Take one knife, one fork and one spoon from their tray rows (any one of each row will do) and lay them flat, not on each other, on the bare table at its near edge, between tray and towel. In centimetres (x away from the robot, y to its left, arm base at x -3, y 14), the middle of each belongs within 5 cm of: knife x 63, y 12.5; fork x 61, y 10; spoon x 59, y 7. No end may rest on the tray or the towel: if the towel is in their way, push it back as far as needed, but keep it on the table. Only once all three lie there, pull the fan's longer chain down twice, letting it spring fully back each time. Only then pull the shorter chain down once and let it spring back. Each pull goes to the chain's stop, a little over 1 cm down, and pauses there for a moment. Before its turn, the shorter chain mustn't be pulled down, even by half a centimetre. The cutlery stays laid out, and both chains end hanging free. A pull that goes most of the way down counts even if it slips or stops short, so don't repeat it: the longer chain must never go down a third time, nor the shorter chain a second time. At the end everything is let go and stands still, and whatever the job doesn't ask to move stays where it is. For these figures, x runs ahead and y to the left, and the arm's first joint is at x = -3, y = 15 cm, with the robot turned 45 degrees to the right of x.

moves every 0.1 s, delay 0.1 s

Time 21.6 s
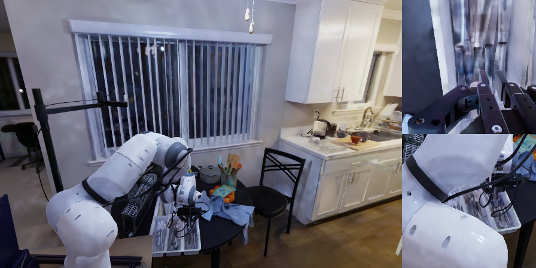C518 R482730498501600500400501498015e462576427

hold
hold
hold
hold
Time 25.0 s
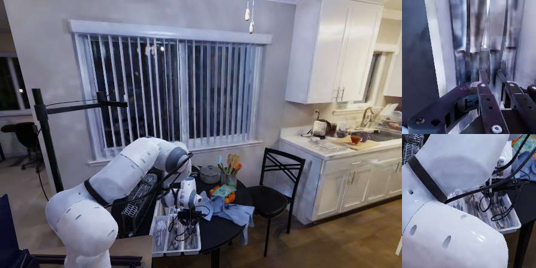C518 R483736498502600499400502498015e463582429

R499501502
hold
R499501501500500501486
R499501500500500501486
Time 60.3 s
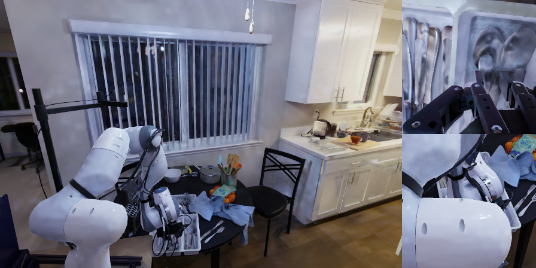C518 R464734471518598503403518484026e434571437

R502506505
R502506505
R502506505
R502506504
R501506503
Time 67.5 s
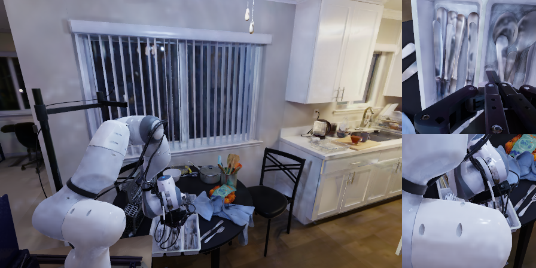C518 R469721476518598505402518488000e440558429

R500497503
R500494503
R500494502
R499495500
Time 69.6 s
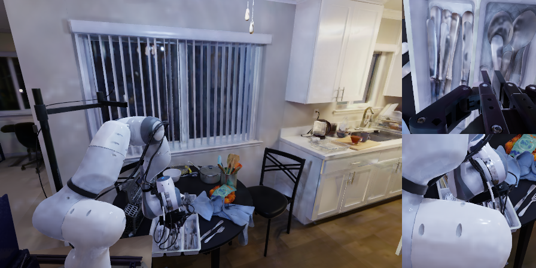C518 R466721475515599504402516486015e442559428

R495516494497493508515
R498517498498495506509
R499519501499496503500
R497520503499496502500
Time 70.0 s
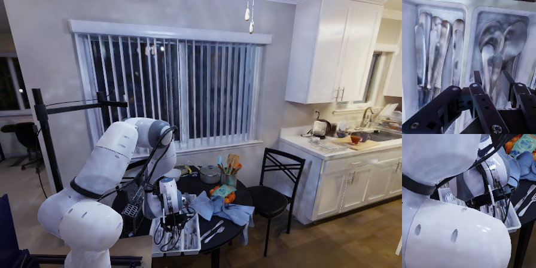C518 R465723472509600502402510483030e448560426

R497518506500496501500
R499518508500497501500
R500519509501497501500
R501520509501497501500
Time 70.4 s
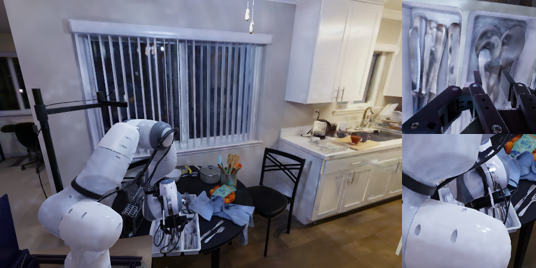C518 R465726472509600501402509482030e449561427

R501521509501497501500
R501518509501497501500
R501515509501497501500
R501513509502497501500
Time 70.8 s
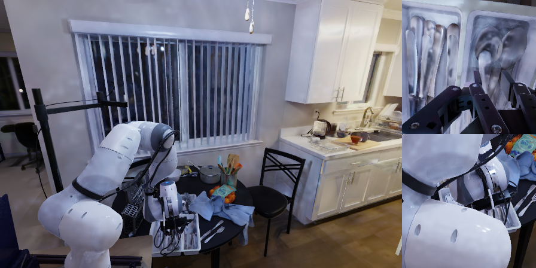C518 R465728472509600500402508482030e450563428

R501511509502497501500
R501510509502497501500
R501510509502497501500
R500510508
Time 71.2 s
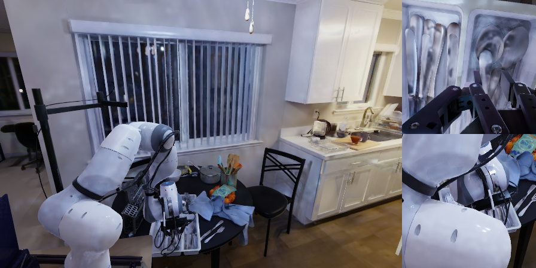C518 R465729472509600501402509481030e450564428

R500508506
R500505503
R500502501
hold
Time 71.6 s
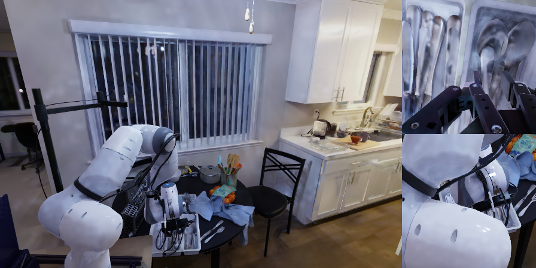C518 R465732474508600502403508479030e450567429

R501497499
R501497499
R501497499
R500497499
R499497499
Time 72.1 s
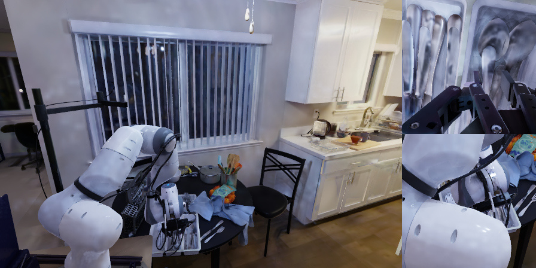C518 R465731474508600502403508479030e451567429

R499497499
R499497499
R499497499
R499497499
R499498499
R498498498
R498499497
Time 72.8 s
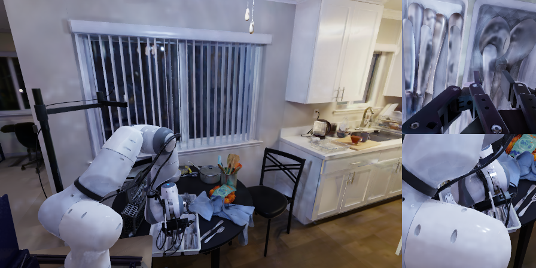C518 R465731474508600502403508479030e451567429

R499499497
R499499497
R500500498
hold
hold
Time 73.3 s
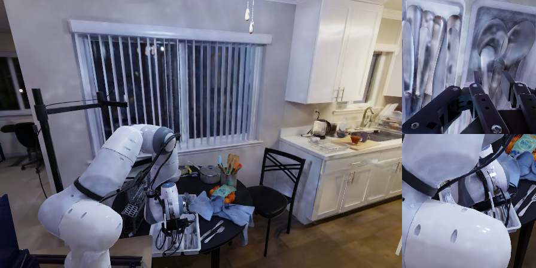C518 R465731474508600502402508479030e451566429

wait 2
R502503499499501499500
R503506497
R503506497
R503508497
R503511498
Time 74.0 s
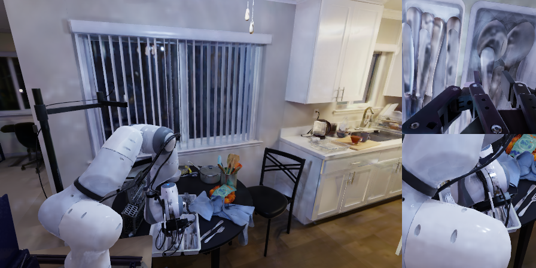C518 R465731473508600502402508480030e451566429

R502513498
R502515499
R502515500
R502515502
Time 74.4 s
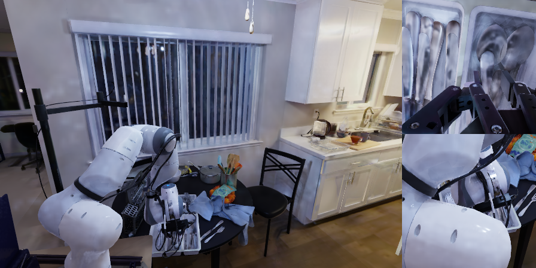C518 R465732472507600501402507480030e451567429

R503514504
R503514505
R503513507
R503512507
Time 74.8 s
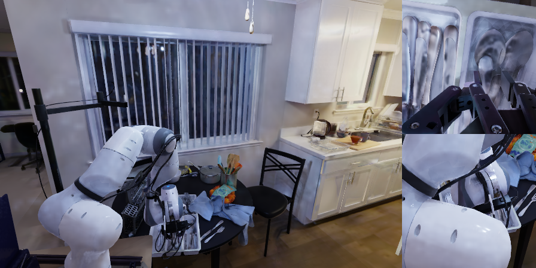C518 R465733471507600500402507480030e451568430

R503512508
R504511508
R504511508
R503510507
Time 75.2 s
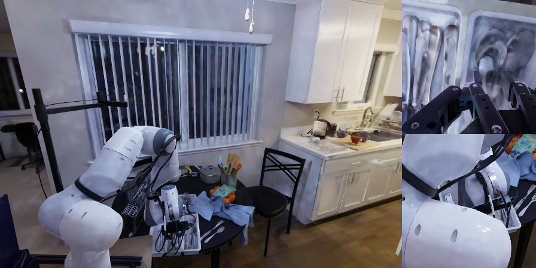C518 R465734472508600500402508480030e450569430

R501508505
R500505502
hold
hold
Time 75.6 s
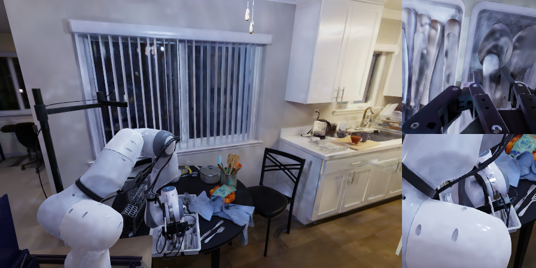C518 R465736473508600501402508480030e450571432

hold
hold
hold
hold
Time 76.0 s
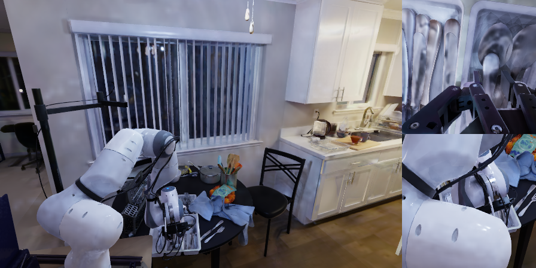C518 R465736473508600501402508480030e450571432

R501499499500500501471
R501499499500500501471
R501499499500500501473
R499499498500500501483
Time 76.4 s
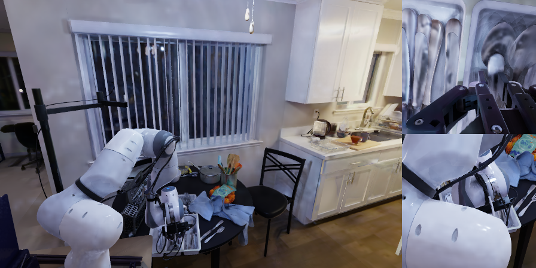C518 R466736473509600502402509481018e450571432

R497499499499499501483
R497499499499499501483
R497499499
R498499498
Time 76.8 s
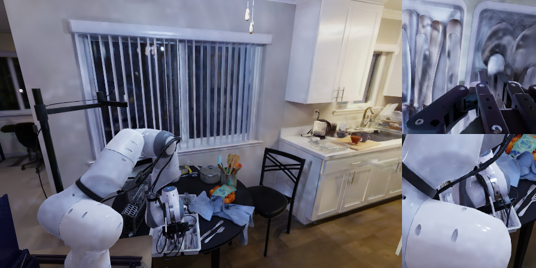C518 R466736473508600502402508482018e451571431

R498499498
R499499498
R499499498
hold
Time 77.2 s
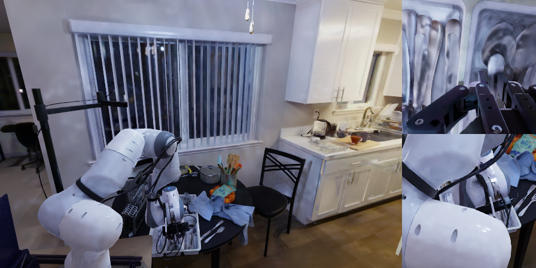C518 R466736473507600501402508481018e451571431

hold
hold
R499495498
R498490496
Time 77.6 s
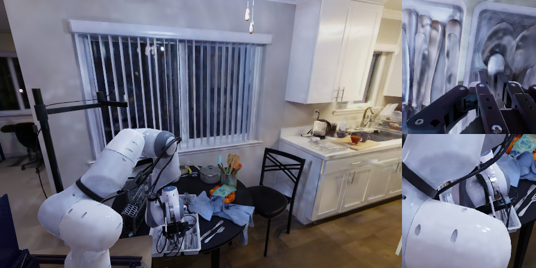C518 R466736473508600501402508480018e451571431

R498482497
R498475497
R500465499
R502457500
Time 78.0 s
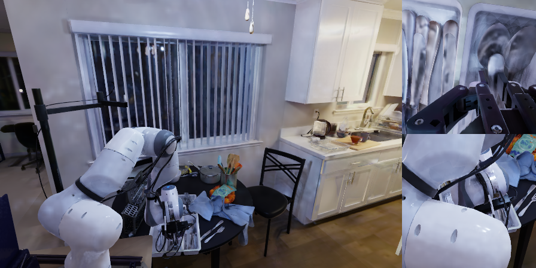C518 R464733473507600500402507480017e451567429

R505448500
R507442499
R515439498
R522439497
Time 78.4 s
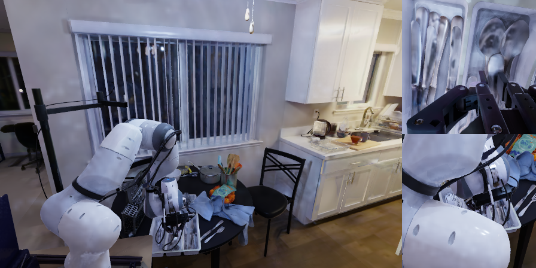C518 R466721474508600500403508479018e452558423

R519454495
R512471495
R502485495501503501490
R496494496501503501490
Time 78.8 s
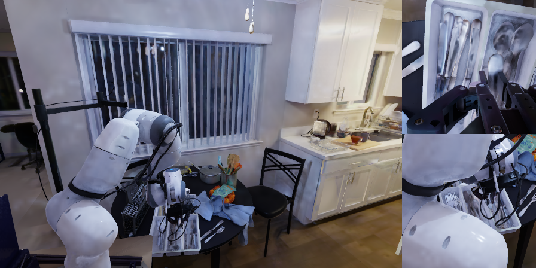C518 R472710474509600500403509478018e454551415

R495497498501503501490
R497496500501503501490
R499495502
R500495503
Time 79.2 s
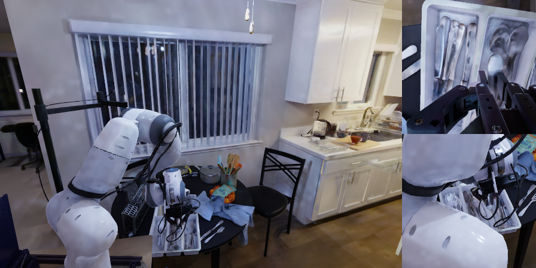C518 R470710473508600500402507480018e454550415

R500496502
R500498501
hold
hold
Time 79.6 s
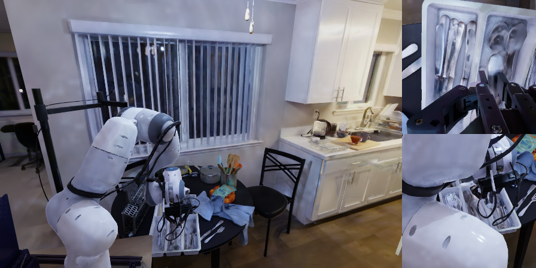C518 R470709473508600500402508481018e453549414

R502502500
R502502500
R501502501
R500502501
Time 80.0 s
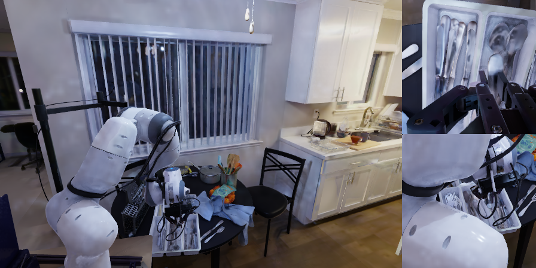C518 R471709473508600501402508481017e453549414

R499502501
R499502501
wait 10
R501500501
R502500501
R512500501501508500490
R523501502501516500490
R532502502501523501490
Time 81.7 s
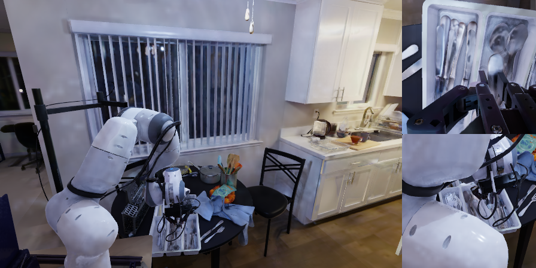C518 R473709473508600501401508488017e454550414

R536503502501526502490
R537504501500528502490
R537504500499528502490
R535504500499529502490
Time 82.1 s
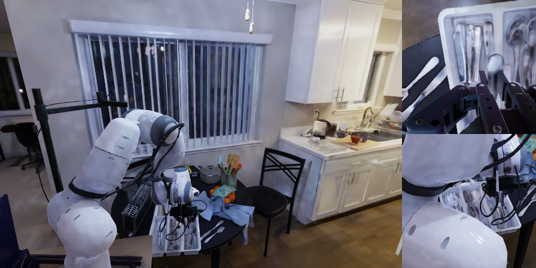C518 R485709473507600502401507513017e458551413

R534504501499529503490
R534504501499529503490
R534504500498529503490
R534504501498529503490
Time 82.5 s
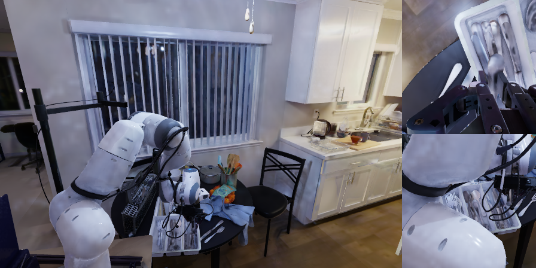C518 R495710474506600501407505537017e461554413

R533503501498529503490
R534504501498529503490
R534504501499529503490
R532506500499529504490
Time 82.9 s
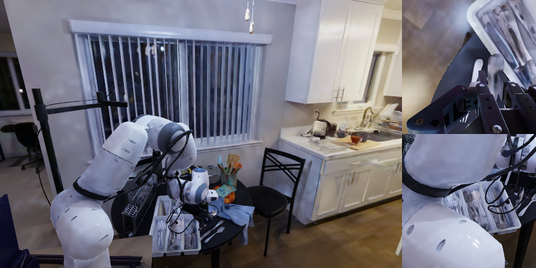C518 R506711474505600501422503563017e465557413

R530509500499529504490
R525515500498525504490
R522520501498521503490
R515532501498515503490
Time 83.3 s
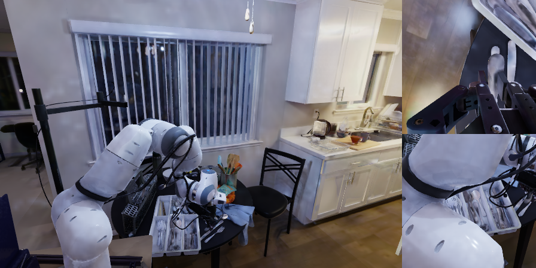C518 R515714474503600501438502578017e468562414

R510541501498509503490
R506535501498506503490
R504535502499504502490
R503532504499504501490
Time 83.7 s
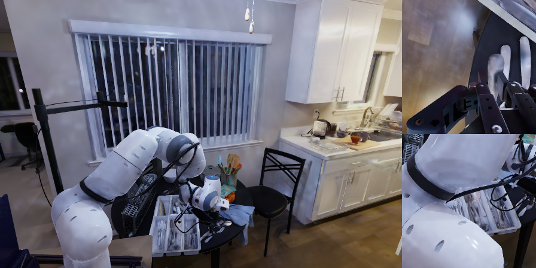C518 R516724473502600499441502580017e471570416

R503529504500504501490
R503522504500503501490
R502519504500503500490
R501516504
